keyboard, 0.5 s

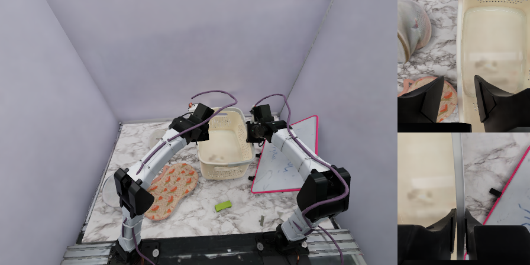R 234 649 503, -6 79 61, 100 6 1, 14. L -27 590 485, -1 71 71, 100 -5 6, 51. Camera 822, -2 76 65, 100 3 0

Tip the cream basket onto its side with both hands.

R> a2 s3 k1 q1 z33 L> x1
